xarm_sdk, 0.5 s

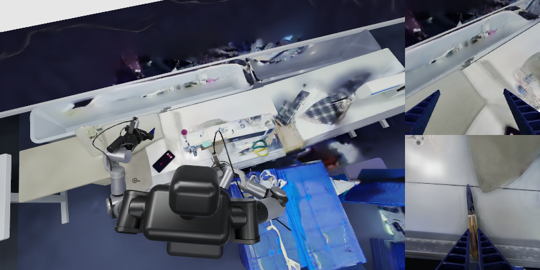R 270 -135 17, 37 18 -91, 43 -90 0, 14. L 446 313 252, 81 -23 -54, -27 -96 1, 103. Camera 38 -43 1338, 33 1 -95, 7 -100 1
right.set_servo_cartesian([270.3, -135.3, 17.1, -179.8, -24.4, 25.4])
right.set_gripper_position(114)
left.set_servo_cartesian([445.8, 313.5, 252.1, 179.1, -57.2, -15.0])
left.set_gripper_position(850)

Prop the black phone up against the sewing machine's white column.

right.set_servo_cartesian([270.9, -138.8, 43.9, -179.8, -24.3, 24.6])
right.set_gripper_position(527)
left.set_servo_cartesian([425.2, 302.5, 228.4, 181.3, -49.4, -19.8])
left.set_gripper_position(795)
